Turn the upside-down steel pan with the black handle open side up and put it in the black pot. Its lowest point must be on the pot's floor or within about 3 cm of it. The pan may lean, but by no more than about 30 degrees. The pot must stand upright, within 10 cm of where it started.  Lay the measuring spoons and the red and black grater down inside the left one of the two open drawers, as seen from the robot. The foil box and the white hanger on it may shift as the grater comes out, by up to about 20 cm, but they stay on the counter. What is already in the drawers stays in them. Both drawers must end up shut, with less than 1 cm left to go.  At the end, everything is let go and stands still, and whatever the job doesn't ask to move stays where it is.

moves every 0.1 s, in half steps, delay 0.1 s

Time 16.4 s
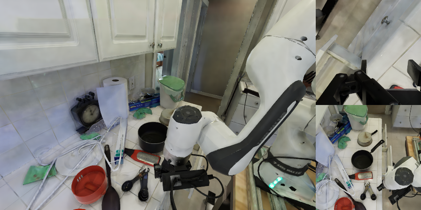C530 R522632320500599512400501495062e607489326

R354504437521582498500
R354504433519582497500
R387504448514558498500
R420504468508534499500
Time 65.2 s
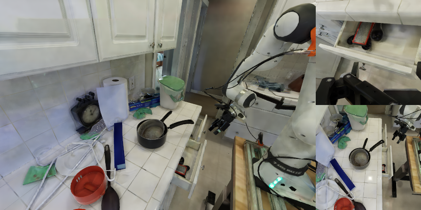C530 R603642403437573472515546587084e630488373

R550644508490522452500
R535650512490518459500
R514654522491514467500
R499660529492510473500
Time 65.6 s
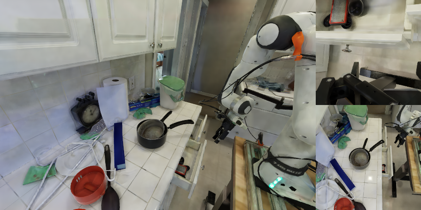C530 R610660401451584476535544582084e620496381

R479646537495508482500
R464634541500508490500
R441596554507510505500
R422564563512512518500
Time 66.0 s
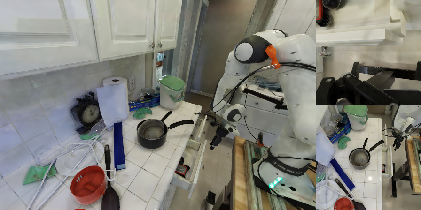C530 R607676404455586478544543579084e611509389

R408538570517512529500
R398520573519514535500
R389512579519516540500
R380508585519516540500
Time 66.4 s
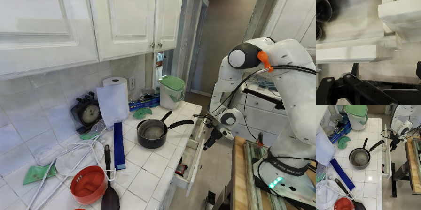C530 R597680409446583488545541579084e608514393

R381508583518514537500
R384508583516512533500
R388506580514508529500
R386506579511506527500
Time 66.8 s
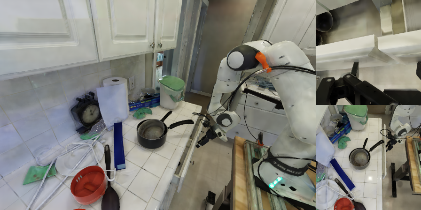C530 R586680415436577496546541579084e608517394

R385504581510504524500
R386504579508504523500
R406504569508504520500
R426504558506504516500
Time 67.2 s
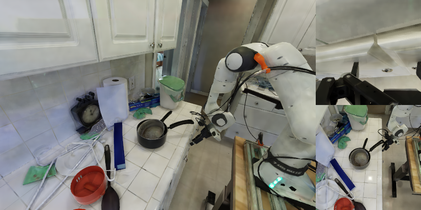C530 R577680420433574499544541580084e607519395

R445504547504504515500
R457504538504502512500e506522519
R459504535502502511500
R459504535502502511500
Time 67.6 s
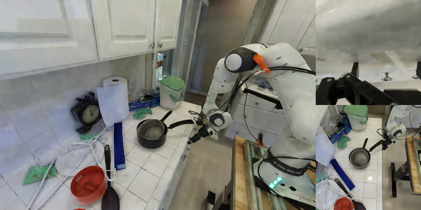C530 R575680422432573500544541580084e607519395

R459504535502502511500
R459504535502502511500
R459504535502502511500
R459504535502502511500
R497500515502502511500
R535494495502502511500
R573490473502502511500
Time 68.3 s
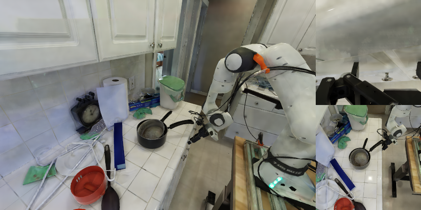C530 R576680422431573501545541579084e608519396

R604484453502500511500
R577480463502498511500
R538476480502498511500
R501476496502496511500
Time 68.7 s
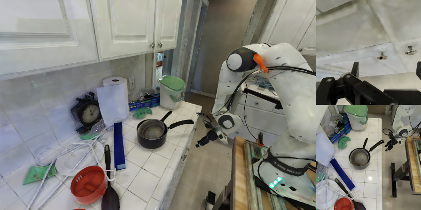C530 R590681416431573502547541578084e612519399

R481478503503494509500
R478482504503492509500
R479486502501492508500
R484490501500494507500
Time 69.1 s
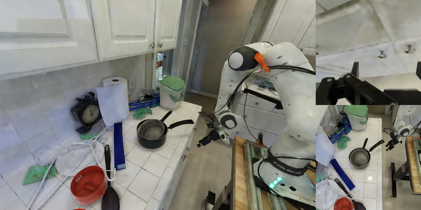C530 R590679416430571503545542579084e614518399

R489496502
R495500504
R499502504
R501504506
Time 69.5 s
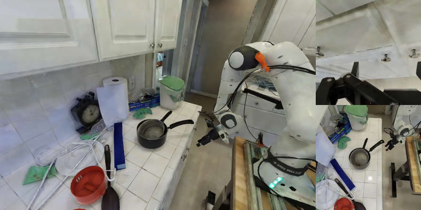C530 R589678415428570501542542580084e614517399

R502504504
R502504504
R502504501
hold
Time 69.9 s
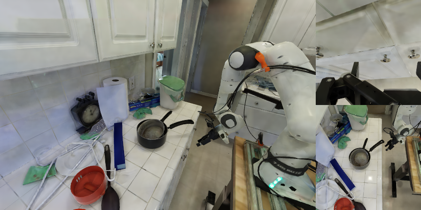C530 R589678416428569502543542580084e614517399

R500504500
R498504499
R498504499
R501504498
R501504498
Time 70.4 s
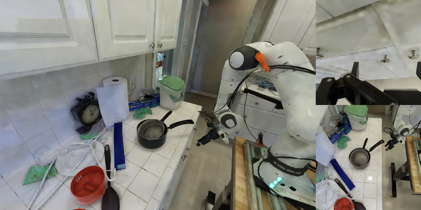C530 R589678416428569502543543580084e615517399

R501504498
R501504498
hold
hold
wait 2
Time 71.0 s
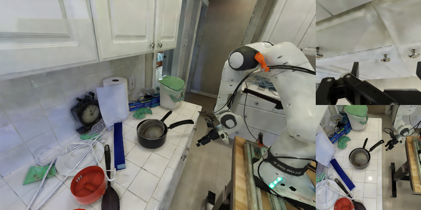C530 R589678416428569501543543580084e615518399

hold
hold
hold
hold
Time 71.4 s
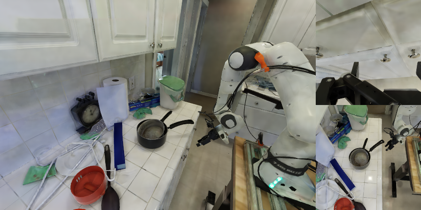C530 R589678416428569501543543580084e615518399

hold
hold
hold
hold
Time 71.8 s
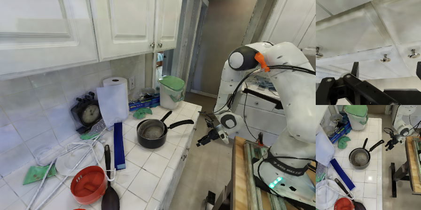C530 R589678416428569501543543580084e615518399

hold
hold
hold
hold
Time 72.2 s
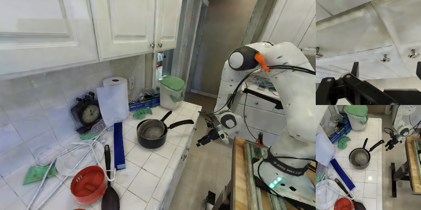C530 R589678416428569501543543580084e615518399

done
